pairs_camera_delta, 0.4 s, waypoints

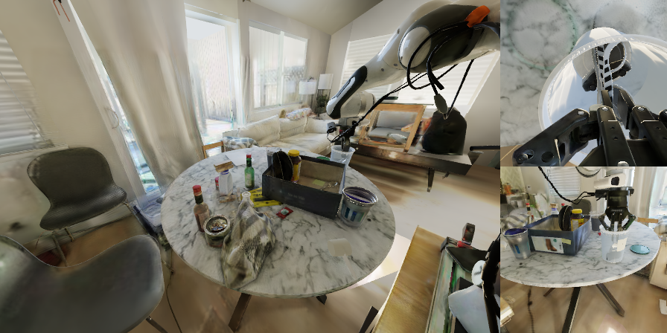R 522 -64 880, 11 90 41, 38 -42 82, 14. Camera 454, -3 -89 -45

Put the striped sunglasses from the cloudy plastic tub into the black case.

position x=+0 y=-2 z=-1 rotation rx=-0.2 ry=+1.1 rz=+0.7 grip=-1
